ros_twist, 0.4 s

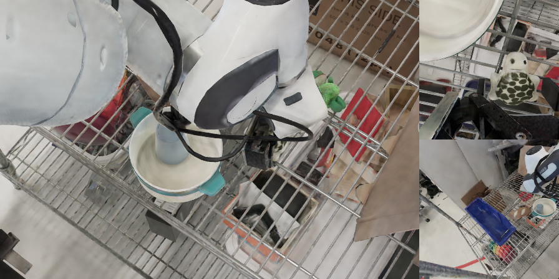R 697 -62 12, 2 -11 -99, 95 31 -1, 71. Camera 323 -244 912, 32 26 -91, 62 -78 0

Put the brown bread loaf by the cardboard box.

twist: {linear: {x: -0.003, y: -0.001, z: 0.002}, angular: {x: 0.00, y: 0.00, z: 0.00}}
gripper: {position: 0.074}
